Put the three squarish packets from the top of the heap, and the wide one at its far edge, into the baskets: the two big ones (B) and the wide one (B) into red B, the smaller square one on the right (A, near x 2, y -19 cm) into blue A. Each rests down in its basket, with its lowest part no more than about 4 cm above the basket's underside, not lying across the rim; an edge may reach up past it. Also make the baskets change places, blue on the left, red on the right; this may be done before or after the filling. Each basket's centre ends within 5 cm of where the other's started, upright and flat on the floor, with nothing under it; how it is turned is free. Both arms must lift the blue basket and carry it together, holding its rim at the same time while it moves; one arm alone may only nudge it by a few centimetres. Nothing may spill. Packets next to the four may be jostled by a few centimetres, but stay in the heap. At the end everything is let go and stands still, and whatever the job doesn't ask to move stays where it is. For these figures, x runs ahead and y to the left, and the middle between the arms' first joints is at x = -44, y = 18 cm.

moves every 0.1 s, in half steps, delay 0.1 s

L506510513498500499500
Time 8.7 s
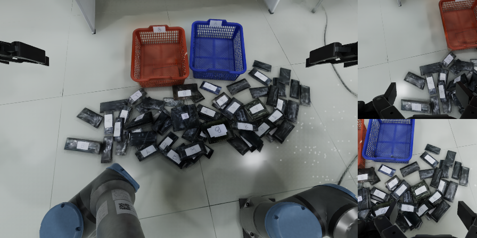C566 R587590329501589546600499499087 L405586328498587549600504497088

L511520528496500499500
L521540556491498496500
L528554576487498495500
L537570596483496493500
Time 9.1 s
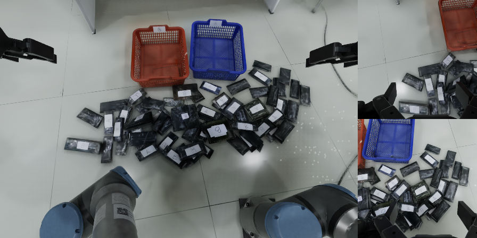C566 R587590329501589546600499499087 L409592336500590544600501498088

L539572603481496493500
L541576609481496493494
L543576609482498491494
L542576611484498492492
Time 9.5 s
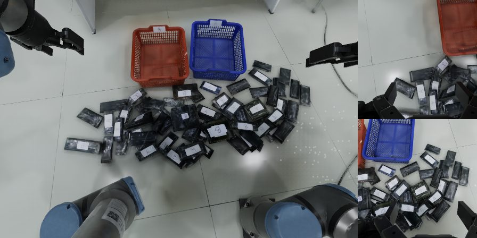C566 R587590329501589546600499499087 L416606355503594534600496500082

L542576611481496493500
L540576610481496493500
L543576609481496493500
L541576609482498491500
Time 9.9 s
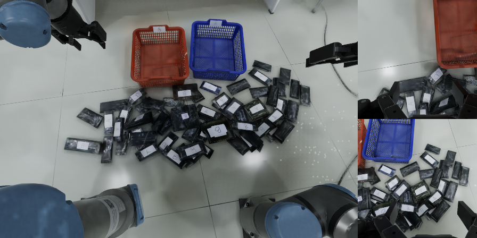C566 R587590329501589546600499499087 L423620375508597523600492503080

L543576609481498493500
L541578609481496493493
L545578610481496493493
L543578609481496493492
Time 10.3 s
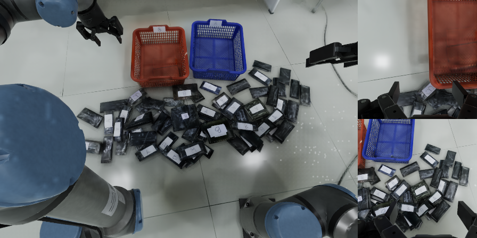C566 R587590329501589546600499499087 L432636398512599510599487507073

L543578609482498491500
L535582587485498494500
L528586567489498496500
L514572531494498498500
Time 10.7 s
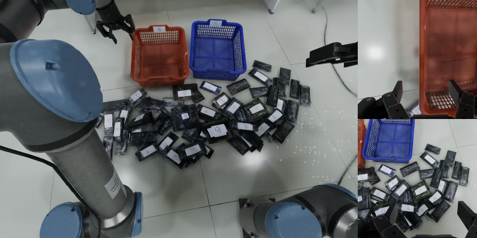C566 R587590329501589546600499499087 L438649411516599502598484509072

L505556515
L500530500
L500516500
hold
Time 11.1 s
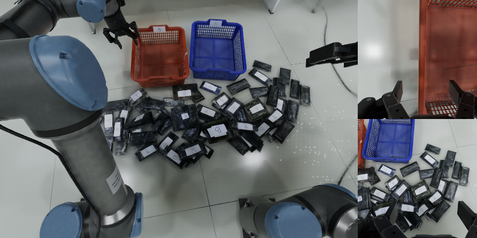C566 R587590329501589546600499499087 L438655413516599502598483510072

hold
L502520501500502500494
L504536501500502500495
L506564500500504500483
L508576501500504500488
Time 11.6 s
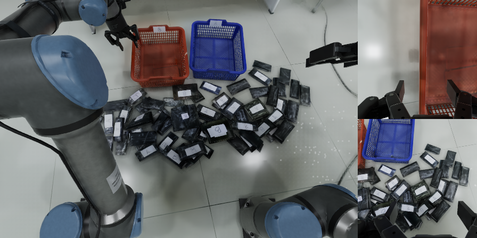C566 R587590329501589546600499499087 L439661414516599502598483509066

L509572499500504500474
L508554501500502500485
L506528500500500500460
L504512500500500500460
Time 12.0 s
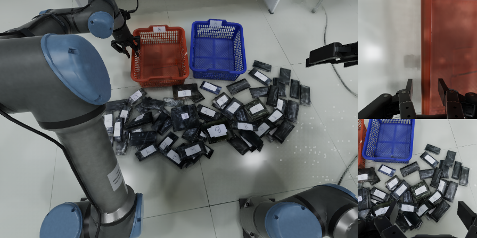C566 R587590329501589546600499499087 L440672414516599501598483508040

L503500499500500500461
L503500499500500500477
L502498501500500500485
L502498501500500500485
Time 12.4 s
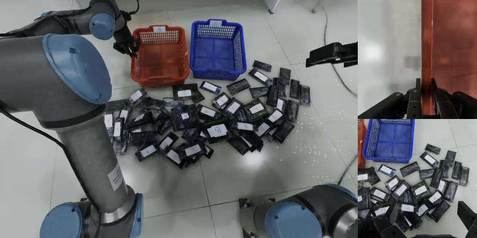C566 R587590329501589546600499499087 L440672413517599501598483508016

L500482500500500500485
L500466500
L488436502
L478416502
L426436503500502500490
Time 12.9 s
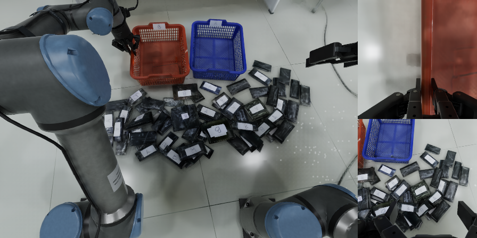C566 R587590329501589546600499499087 L438661413517599501598483508016

L385468504
L350494504500504500490
L353498502
L353500502500504500490
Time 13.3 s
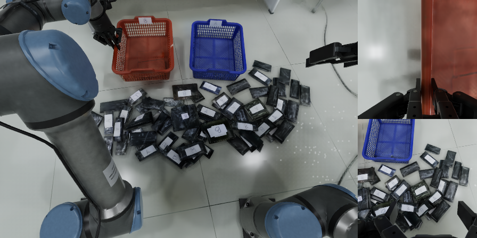C566 R587590329501589546600499499087 L416659414517599500598483506016

L353500502500504500490
L352500504
L353500502500504500490
L353500502
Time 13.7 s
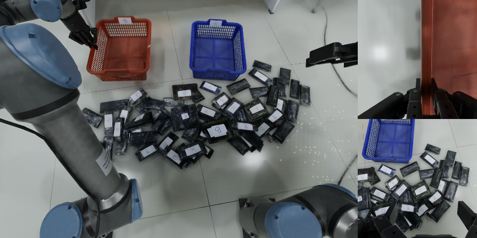C566 R587590329501589546600499499087 L390659414517599500599483504016

L353500502500504500490
L357504504
L361510503500504500490
L409542501
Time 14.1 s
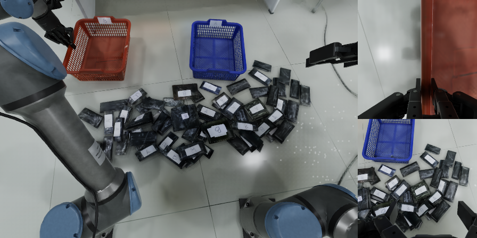C566 R587590329501589546600499499087 L361660415517599500599483501016

L455568500
L494570500
L496552499
L498524499500500500515
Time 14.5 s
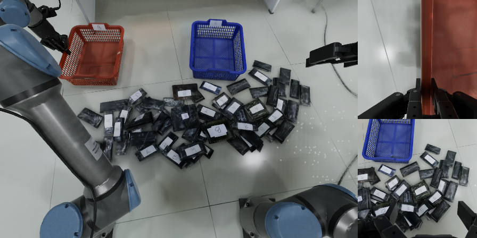C566 R587590329501589546600499499087 L358670415517599500599483501016

L499512497500500500515
L498500499500500500515
L498500499500500500508
hold
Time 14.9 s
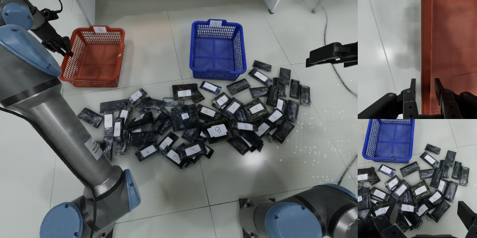C566 R587590329501589546600499499087 L358671415517599500599483501030

hold
L496482500500500500505
L492462499500500500505
L509436493502506501515
L529422488503512503511
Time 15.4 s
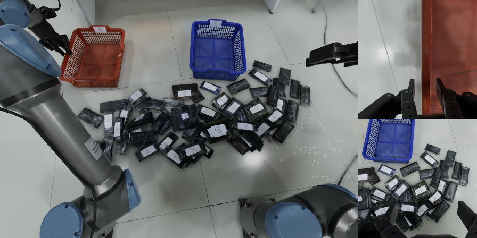C566 R587590329501589546600499499087 L359664414517599500599483499040

L575446474505524504514
L608478465505532504505
L630502459505538504507
L629500461507538505500
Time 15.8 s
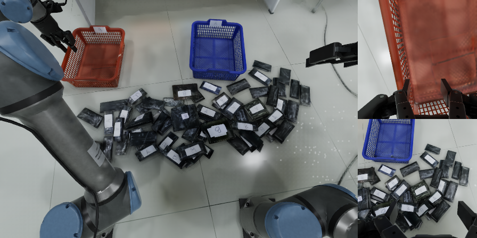C566 R587590329501589546600499499087 L377660408514599500597486479051

L629502461507538505507
L630502459507538505500
L629502461507536505507
L630502459507536505500
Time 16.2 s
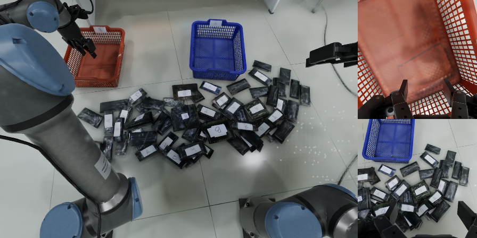C566 R587590329501589546600499499087 L401660401512599501590490457058

L630502459507536505507
L630502459505538504500
L628502460505538504507
L629502461507538505500
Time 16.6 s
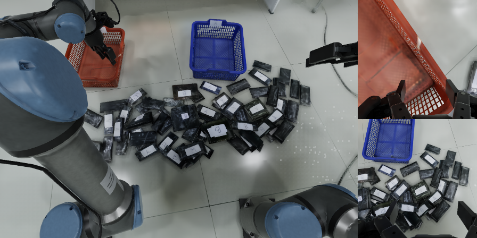C566 R587590329501589546600499499087 L421661394510600502579493439063

L630504459507538505507
L630504459507538505500
L630502459505538504507
L630502459507536503500
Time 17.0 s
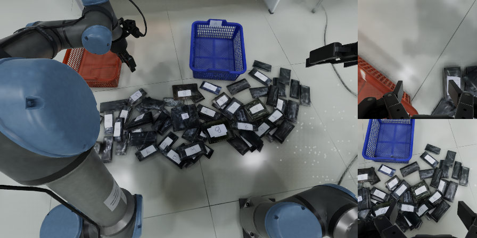C566 R587590329501589546600499499087 L445662387507600503562498422070

L630502459507536503507
L628504458507536505500
L628502458507538505507
L630504459507538505500
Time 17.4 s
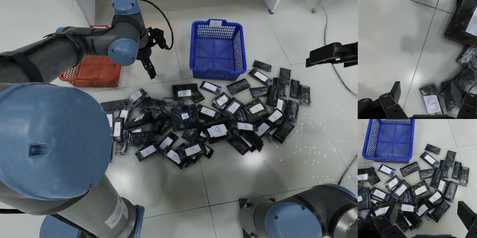C566 R587590329501589546600499499087 L468662380506600506543503410077

L630502459507538505507
L629504461507538505500
L629506461505536504507
L629508461505536504500
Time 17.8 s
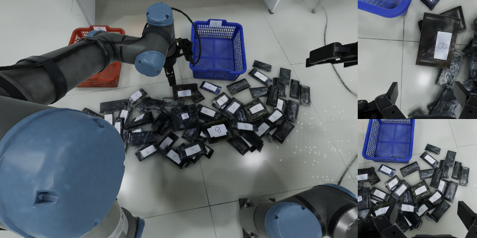C566 R587590329501589546600499499087 L495663371505599509517508402086

L588544472503524503500
L546584486504514501500
L508590497
L505568498
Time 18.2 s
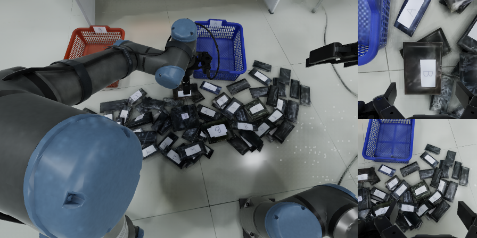C566 R587590329501589546600499499087 L504675369505599510509510401088

L501532498
L501516498
hold
hold
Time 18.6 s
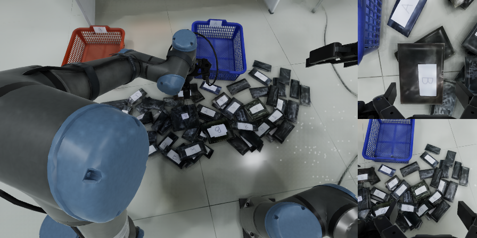C566 R587590329501589546600499499087 L504678369505599510509510401088

hold
L500514500
L501524503499500502500
L502542507500500504500
L503550510502500507500
L503546510
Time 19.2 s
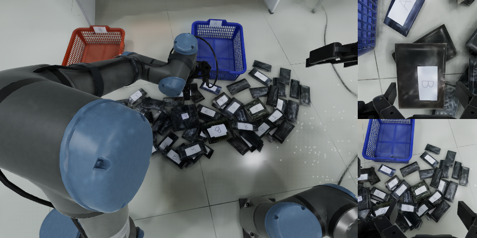C566 R587590329501589546600499499087 L504685370502599511508510401088

L503536508
L502518512
L500508515
L499502513493498502500
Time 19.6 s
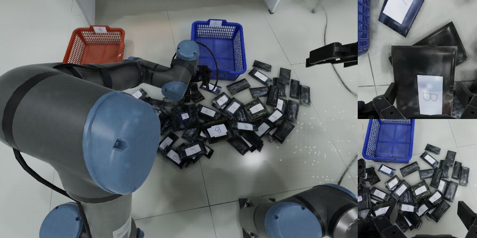C566 R587590329501589546600499499087 L504688371502599510508510401088

L498506506487500501500
L500508500481500499500
L501508498482500497500
L500504500488500497460
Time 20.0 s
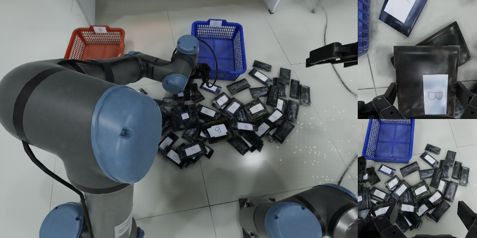C566 R587590329501589546600499499087 L504690371502600500509500400087

L499502502494500500460
L499500502500500500460
L499500502500500500460
L500500500500500500460
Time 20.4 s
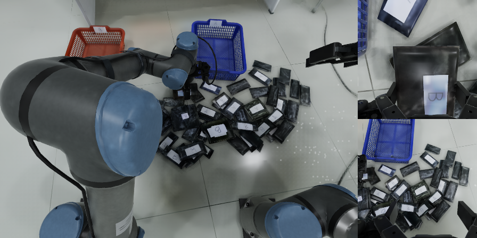C566 R587590329501589546600499499087 L504690372502600499509499400083

L500500500500500500460
hold
hold
hold
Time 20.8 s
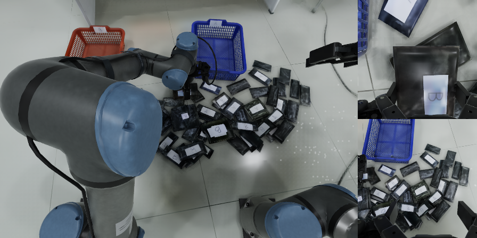C566 R587590329501589546600499499087 L504690372502600499509499400083

hold
L496482500
L492464503
L487422499
L484394496
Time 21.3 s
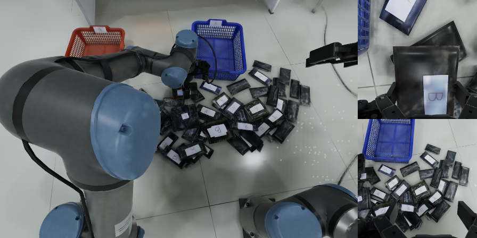C566 R587590329501589546600499499087 L503685372502600498509498400083

L465374491
L448374490
L408412509500502500490
L379450528
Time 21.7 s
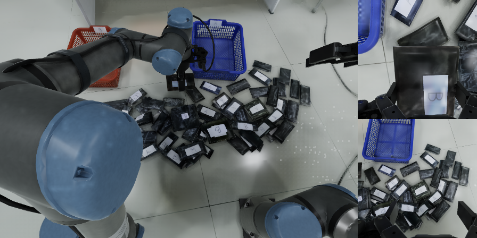C566 R587590329501589546600499499087 L491663371502600499508498400083

L357486543502504501490
L357490541502504501490
L358492543
L358492545500504500490
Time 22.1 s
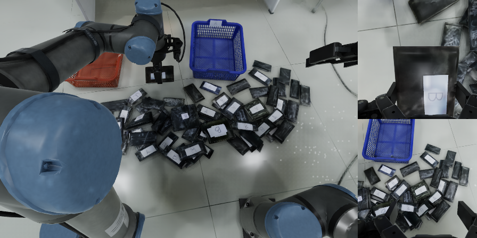C566 R587590329501589546600499499087 L469662378502600499506499400083

L357492543
L356490544502504501490
L356492544501504503490
L358494545
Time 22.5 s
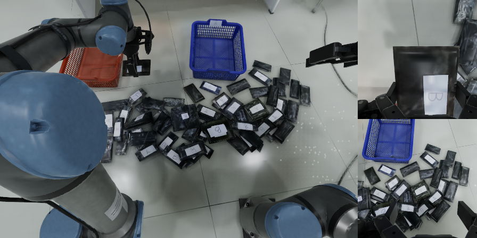C566 R587590329501589546600499499087 L439660386501600499503499400083

L358494545499504502490
L358494545500504500490
L356494544
L357494543502504501490
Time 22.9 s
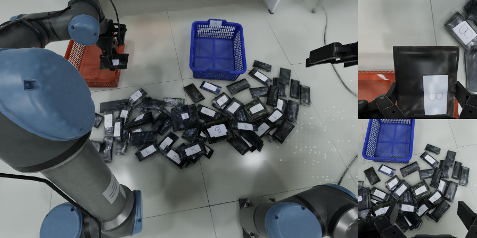C566 R587590329501589546600499499087 L413659394501600499501499400083

L368494541
L378496536502504501490
L412498528
L436498520
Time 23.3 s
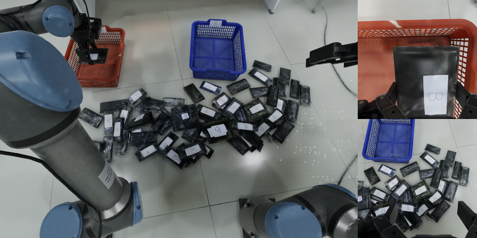C566 R587590329501589546600499499087 L394658400500600500499500400083

L472498511
L485498505
hold
hold
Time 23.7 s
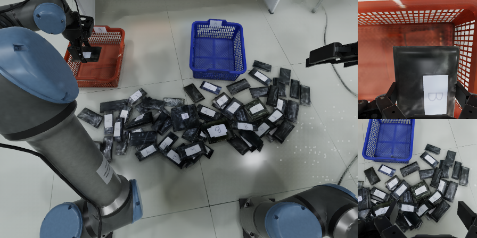C566 R587590329501589546600499499087 L391658401500600500499500400083

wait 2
L500520500
L500540500
L500584500
L500612500
L501626498
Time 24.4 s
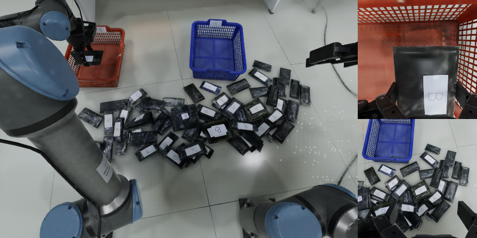C566 R587590329501589546600499499087 L391673401500600500499500400083

L501620498
L501590498
L501566498
L500530500500500500514
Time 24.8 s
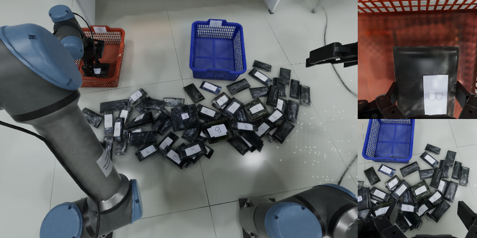C566 R587590329501589546600499499087 L391688401500600500499500400083

L501514498500500500505
L500502500500500500505
hold
hold
